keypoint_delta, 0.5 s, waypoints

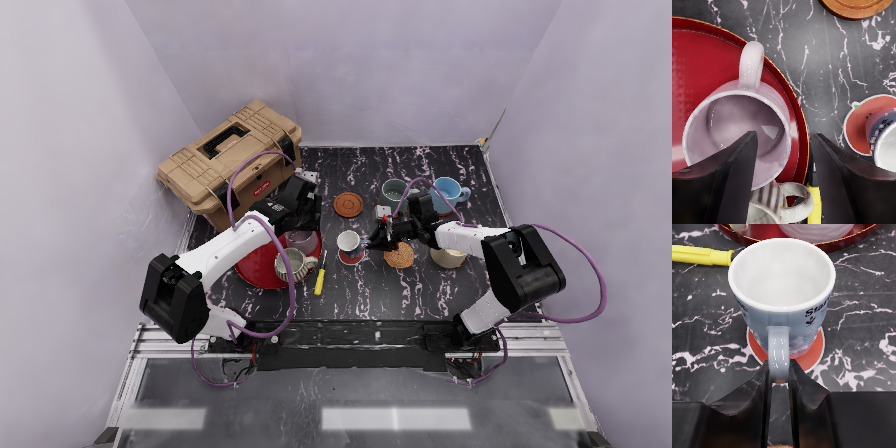R 81 777 389, -94 35 -1, 0 3 100, 12. L -97 723 439, 17 78 60, 98 -9 -16, 40. Camera 852, -2 86 51, 100 3 0

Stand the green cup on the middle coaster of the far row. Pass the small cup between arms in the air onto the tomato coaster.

R493510501499501512499500488 L505553499492502500501499499
